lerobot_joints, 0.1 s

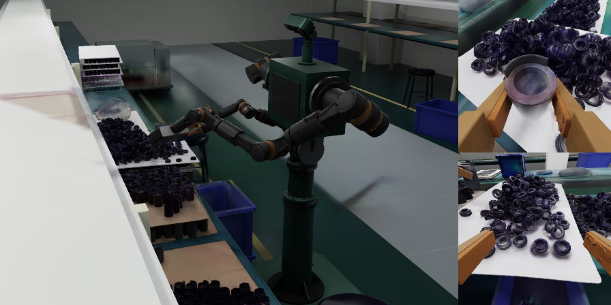R joints 68 -88 70 137 -27 -50 -158, 352 -424 86, 93 1 -36, 0 -100 -3, 72. L joints -126 -133 142 -51 -3 49 1, 536 -264 105, 40 -72 -57, -90 -43 -9, 26. Camera 949 1737 802, -32 -88 -34, -94 35 0
{"right_j1.pos": 68.2, "right_j2.pos": -87.6, "right_j3.pos": 69.5, "right_j4.pos": 137.2, "right_j5.pos": -26.6, "right_j6.pos": -49.8, "right_j7.pos": -158.3, "right_grip.pos": 100, "left_j1.pos": -126.0, "left_j2.pos": -132.6, "left_j3.pos": 141.6, "left_j4.pos": -51.3, "left_j5.pos": -3.1, "left_j6.pos": 49.0, "left_j7.pos": 1.2, "left_grip.pos": 36}

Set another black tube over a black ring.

{"right_j1.pos": 68.2, "right_j2.pos": -87.6, "right_j3.pos": 69.5, "right_j4.pos": 137.2, "right_j5.pos": -26.6, "right_j6.pos": -49.8, "right_j7.pos": -158.3, "right_grip.pos": 100, "left_j1.pos": -124.1, "left_j2.pos": -130.8, "left_j3.pos": 142.4, "left_j4.pos": -56.6, "left_j5.pos": -2.6, "left_j6.pos": 51.9, "left_j7.pos": 0.8, "left_grip.pos": 0}
